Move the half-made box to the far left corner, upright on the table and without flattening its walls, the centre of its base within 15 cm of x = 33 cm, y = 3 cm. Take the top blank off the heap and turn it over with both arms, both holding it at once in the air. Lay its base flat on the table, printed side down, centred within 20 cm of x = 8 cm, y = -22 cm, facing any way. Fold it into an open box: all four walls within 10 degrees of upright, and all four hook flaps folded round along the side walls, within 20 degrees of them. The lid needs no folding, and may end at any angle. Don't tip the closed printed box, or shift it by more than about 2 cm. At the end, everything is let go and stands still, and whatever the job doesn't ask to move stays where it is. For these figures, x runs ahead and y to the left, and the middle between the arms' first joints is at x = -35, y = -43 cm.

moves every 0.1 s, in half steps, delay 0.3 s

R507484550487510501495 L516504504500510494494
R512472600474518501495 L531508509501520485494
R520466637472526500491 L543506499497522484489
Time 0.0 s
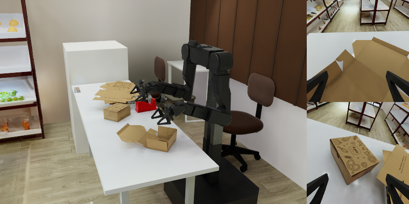C520 R461671748413538469457473586099e562677808 L501671638414538467465503594099e614680668

R518464641474524501494 L546504498497522486493
R517458634471524502492 L544504503497522484490
R516460636473526503495 L544506503497524484494
R518470635473524503492 L540504502497524486490
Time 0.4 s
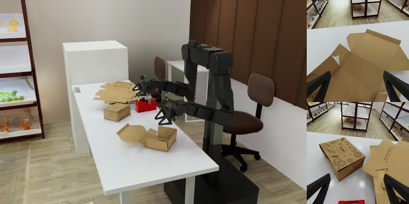C520 R463666765410532472468492594090e571676813 L505673640414547480479503598088e619678661

R518478637474524501494 L542508501497522484493
R518488641474526501492 L543506505498522482489
R517492638471526502495 L543506505497522484493
R518508641471526498493 L539504504497524484490
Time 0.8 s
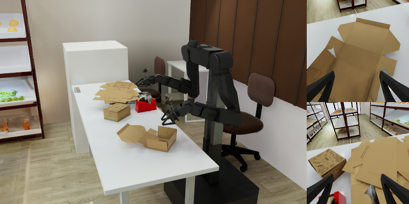C520 R466659790405525480483514597080e582672819 L513675642417556496498504600074e627673651

R517518645472526496495 L542510503498524482494
R518518643471526498493 L540510502497524484490
R518516643471524498495 L544514503498522482493
R518516641471524498493 L544516503501522481489
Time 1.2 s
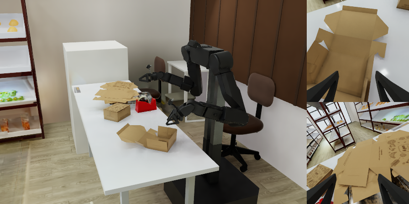C520 R470656815402519491499537593070e591669822 L521676644425565510516503599060e632666641

R517514645471524498495 L543518505501524481493
R512510590482514498500 L527516502499514487500
R503506539496506499500 L511512498498502493500
R499502504 L503508503
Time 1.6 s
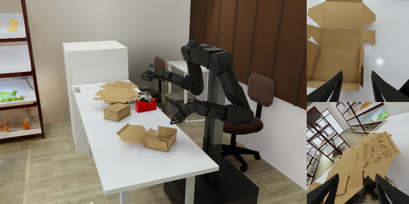C520 R473658842402517503513558581061e594668822 L528676645435572522533501594046e636659632

L505508504
L505506504
L503506503
L503506503
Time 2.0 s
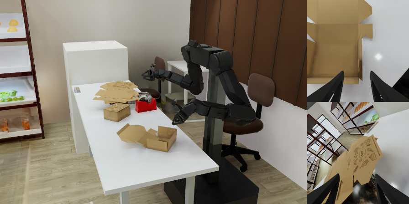C520 R474659850402518507517562577060e594667823 L530677645438575524537501593044e636656629

L501504503
hold
hold
hold
hold
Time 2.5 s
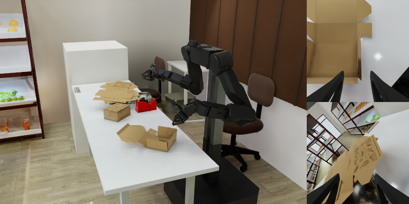C520 R474659850402518507517562577060e593668823 L531678645439575524537500593044e637656629

R496516499482504504500 L492512505
R492532499464506506500 L482524508
R491550501455510507500 L475526514
R499562504451512505500 L471522510
R502566505450512503500 L472514507
R499562504452512504500 L477514504
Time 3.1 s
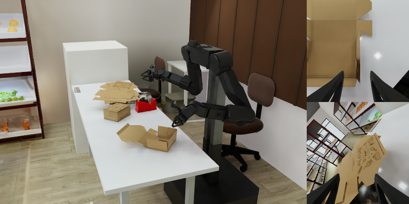C520 R472660849401515504513572568060e591669821 L530682646440576524536500593044e636658631

R497556503451512505500 L480512503
R496560499449510505500 L478510502
R492558499454510502494 L478508502501500503495
R485554499456508503494 L480508501499500502495
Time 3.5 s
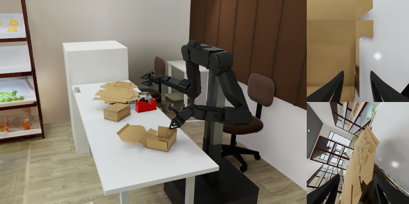C520 R471669850401511505512591540060e587674813 L526687648440576524536499593044e632661633

R469538497473506503488 L482510502499500502495
R458532499488504498491 L479508505
R452522497495502496487 L480506501499500502495
R448510498499500497492 L482502502
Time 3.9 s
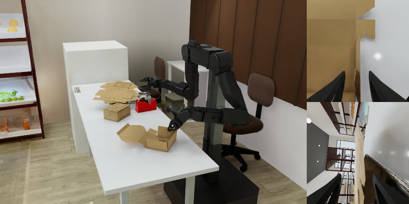C520 R467676851401508506509599512052e581677807 L524690649440576524536499593039e630662634

R449498498501498498489 L483502500499500502494
R456500499501500498493 L483502500
R475502497 L485500499
R489506496 L490494498
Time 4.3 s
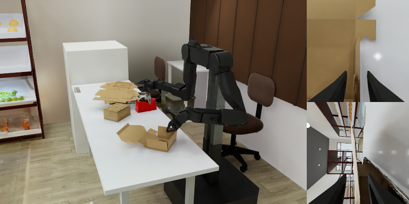C520 R459679851401509508510599508035e573678807 L522693650440576524536499593033e628664635

R497506497501500498470 L492492497499502504470
R497504497501500498470 L492492497500502504470
R497504497501500498485 L493492495499500502485
R497502497 L496494494
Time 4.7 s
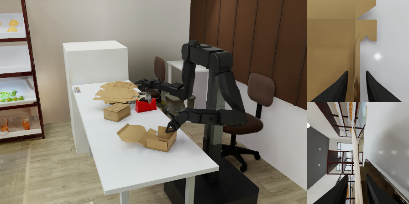C520 R455679851401509508509599508022e569678808 L521694651440576524536499593023e627664635

R497502497 L495494496
R497500497 L496496499
R497500497 L496496499
L498496499
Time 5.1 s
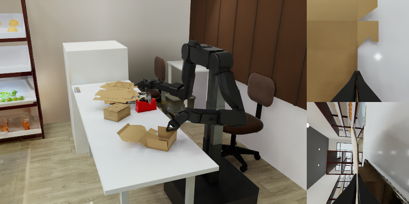C520 R455679851401509508510599509001e569678808 L520693650440576524537500593001e627664635

hold
hold
R501474496508500501499 L498486499
R501448492518498502499 L498474499
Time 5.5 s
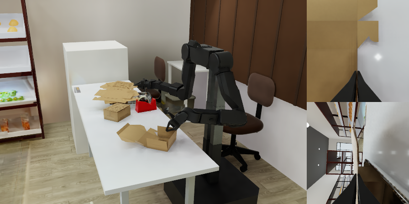C520 R455679851401509508510599509001e569678808 L520693650439576524537500593001e626664635

R502414482528498506499 L497466501
R501398479534498506499 L500462500
R502384471538496508499 L500460496
R502378465540494506499 L500460496
R505416474525496507499 L499472497
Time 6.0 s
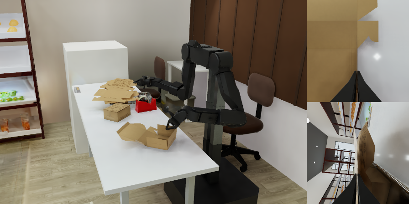C520 R454670849401508509510597521001e569678808 L520690651440576525537498593001e625664635

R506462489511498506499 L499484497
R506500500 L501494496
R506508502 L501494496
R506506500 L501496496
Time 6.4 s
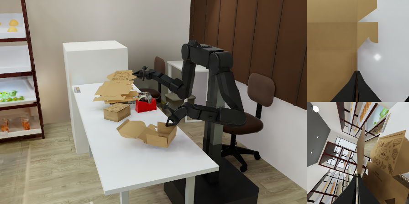C520 R453652843400502508505591540001e569676812 L519685651440576525537499593001e625664634

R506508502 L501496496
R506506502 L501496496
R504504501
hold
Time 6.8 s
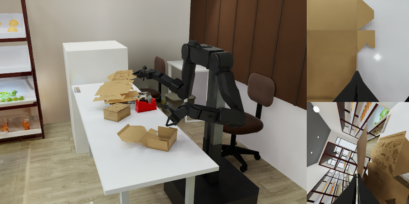C520 R453652844400502508505591541001e569676812 L519685651439576525537499593000e625664634

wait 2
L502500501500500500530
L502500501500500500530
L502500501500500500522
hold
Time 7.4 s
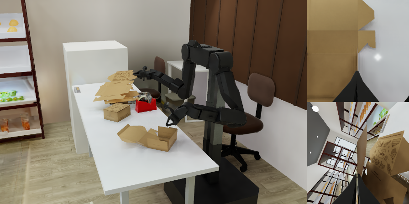C520 R454652844400502508506591541001e570676812 L519684650439576524537500593004e625663633

hold
hold
hold
L500512500
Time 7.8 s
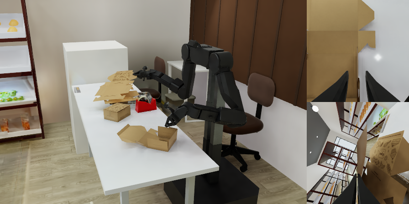C520 R454652844400503508506591541001e570676812 L519684650439575524537500593029e625663633

L499524502
L502536501
L506546502
L507548505502500494500
L505548508502500494500
L503536510
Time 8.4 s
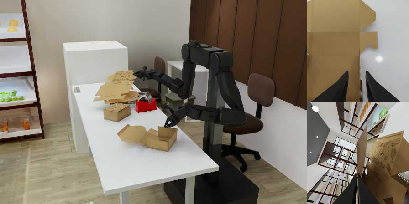C520 R454652844400503508506591541001e570676812 L519686649437574524537502593029e625663633

L504524512
L503516510503500497471
L503514510503500497471
L503514510501500496485
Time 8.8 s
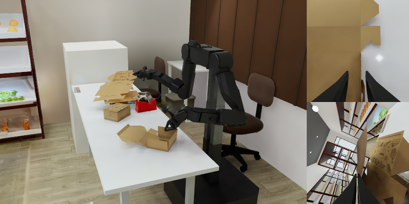C520 R454652844400503508506591541001e570676812 L519690649438575523536501593029e626664634

L504514508
L503514510
L503514510
L504512508
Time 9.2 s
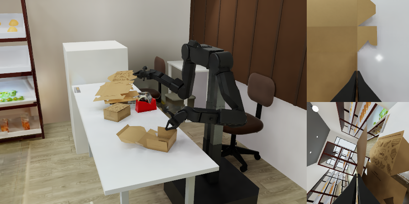C520 R454652844400503508506591541001e570676812 L519691649438575524537501593001e626664634

L504514508
L504512508
L504514508
L504512508
L504514508
L504514508
L504512508
L504496508
L504478508
L502462507
L495448502
L494460500500500506499
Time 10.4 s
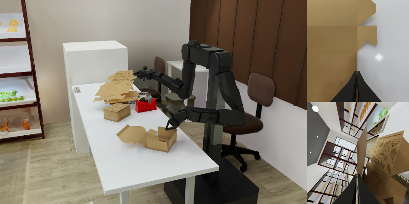C520 R454652844400503508506591541001e570676812 L519691650439576524536500593001e626664634

L491472495497500508499
L496486492
L496488494
L496488494
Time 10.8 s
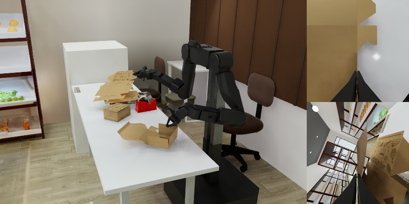C520 R454652844400503508506591541001e570676812 L520686652440576525537498593001e625664634

L496488494
L496488494
L498492495
L499496497
hold
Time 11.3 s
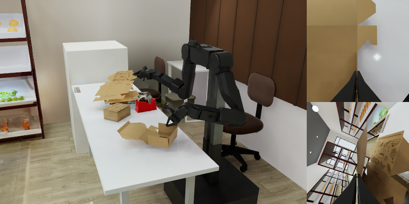C520 R454652844400503508506591541001e570676812 L520685651440576525537499593001e625664634

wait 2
R498480489507498498499 L468500460500486500499
R497458480515498499499 L437500423500474500499
R494430464524496505499 L419502402500466500499
R491412456531492509499 L421512409503466499499
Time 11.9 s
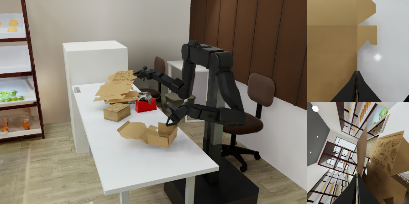C520 R454652844400503508506591541001e569676812 L519684650439576524536500593001e624664633

R490406447534488511499 L424518418505466498499
R489406443536486513499 L423516414505466498499
R488406436538484514499 L423514414505468498499
R485408431539480515499 L423516414505468498499
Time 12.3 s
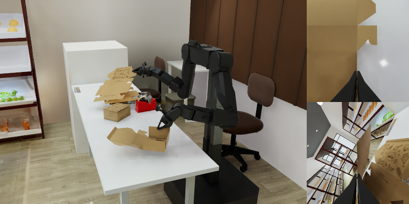C520 R453642837400500506504583555001e568675815 L504682631434575508514502599001e612664631

R484408422541476517499 L422518416505466498499
R482412421541476517499 L422522418506468496499
R482418417539474516499 L422522422506470496499
R481420414539474515499 L424524418506468496499
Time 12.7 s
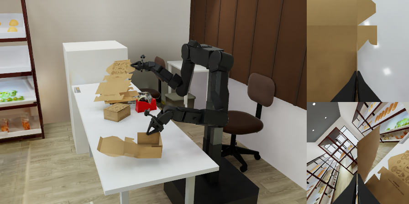C520 R451627825400493494491567574001e564671823 L489681612434574492490502599001e596663630

R479426413538474512499 L423528425506468496499
R480428410538472512499 L423530427507470494499
R480432410537472509499 L438540447507478492499
R479434411534474506499 L456550463505486491499
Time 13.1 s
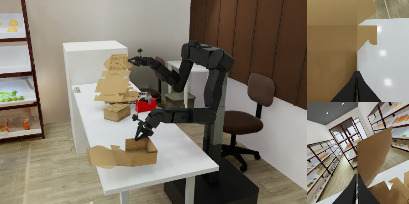C520 R447614809404490474473544586001e555664832 L473680592436573476466501594001e578657628

R478434415532478505499 L480566486505494491499
R478434415533480504499 L493574502506498489499
R476440414532484501499 L498562512505502491499
R475442416530488500499 L494544517504502495499
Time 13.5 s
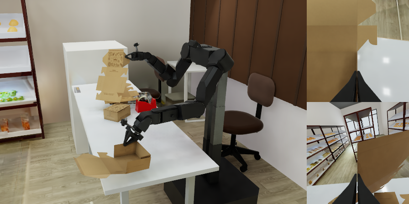C520 R443603791411496454454522586001e541653839 L461681578439572467452500588001e562646626

R482454415524490498499 L494524517
R489460415522492499499 L495518519
R502474413513492499499 L493514519501504496529
R512480411504492500499 L493514519501504496529
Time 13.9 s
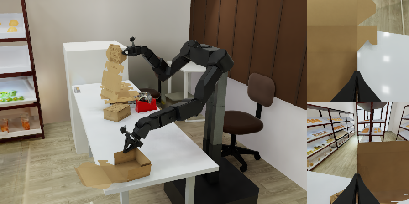C520 R440593773417508444444504583001e523641839 L461690577441574468451499587001e559643626

R524492400500488500499 L515486529501502496528
R535488394497486501499 L535456538501502496510
R535484400497488503499 L538428542496504505511
R535484400497486503499 L543420535495502507508
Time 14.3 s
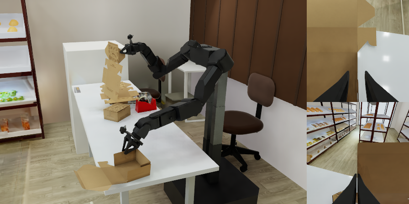C520 R439590757420516442441497581001e511636832 L462689577443576469451499587029e560644626

R537488401497486501499 L541414549495512519512
R536486402497486501499 L543422575493524530508
R537484401497486503499 L547438603493530531511
R534484402497488503499 L546440617495534532508
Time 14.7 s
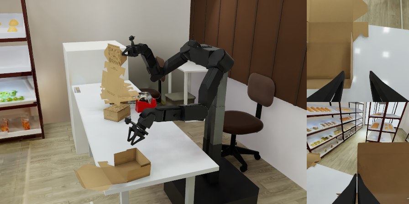C520 R445590739424517437436498577001e503638819 L469677586442576471453499588044e570653629

R537488401497486501499 L543432620493534536511
R534488402498486499499 L543432620493534536508
R531488405498488499499 L542442624496534535511
R527488403496490499499 L540446623496534535508
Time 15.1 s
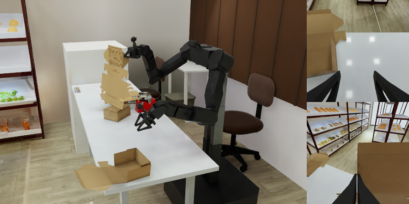C520 R451590721429516431430498571001e497639805 L477664606422560483474494596057e585663633

R528492408498490499499 L527454629498538535507
R527492410498488499499 L515462631497540537500
R521492425498492499499 L509472631498540535506
R518490434498494499499 L508478635498540533505
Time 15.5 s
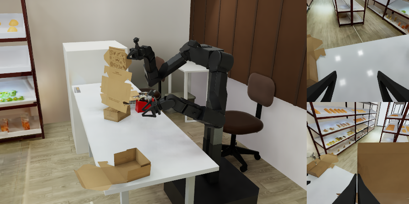C520 R457589703435516426425499566001e494640790 L484651629407537502500495600070e597669638

R515490448498494499499 L507478632498540533506
R511490459 L507476631498540533500
R504490478 L505494579500524517500
R503490486 L502508529502508501500
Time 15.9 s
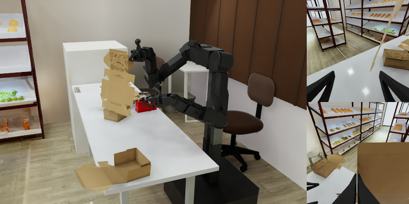C520 R461590689440517422421500561001e492639779 L485642655405510528529504596076e600672642

R500488494 L501510503
R502488494 L501508503
R502488494 L499508502
R502488494 L501508503
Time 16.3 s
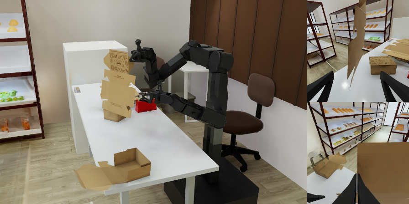C520 R462590686440517422420500561001e492639776 L486639668409499542542509590079e599672644

R502490494 L501506503
R501496496 L500508500
L500506500
L500506500
hold
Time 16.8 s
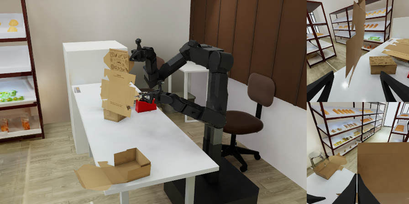C520 R462588686440516421420500560001e492638775 L486640668409500542542509590079e599672644

hold
hold
hold
hold
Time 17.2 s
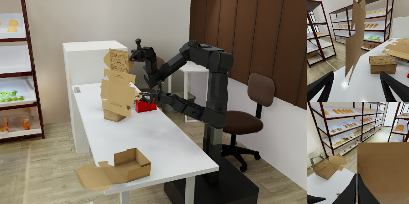C520 R462588686440516421420500560001e492638775 L486640668409500542542509590079e599672643

L474500488494520504500
L448502474489540507500
L424502453484532503490
L423502455487522501490
L437510504494514498480
L439512527498502495486
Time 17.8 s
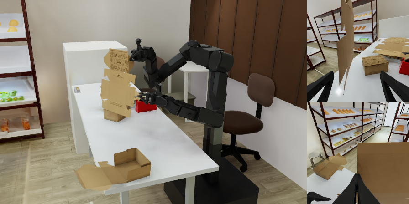C520 R462588686440516421420500560001e492638775 L481640668419498559558514580077e592667637

L450500543500500500479
L456492544501502503486
L473488520499502502493
L488490504
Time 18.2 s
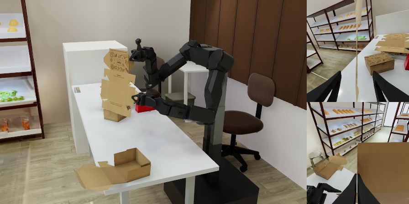C520 R462588686440516421420500560001e492638775 L469643668424501565564517575050e579661632

L495492496499500502461
L497492497499500502461
L496492499497500501477
L498492499
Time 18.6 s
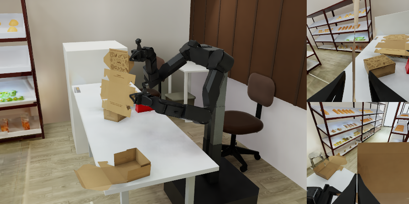C520 R462588686440516421420500560001e492638775 L465642672424501565565516575031e574661635

L498492499
L500494500
L499494502
hold
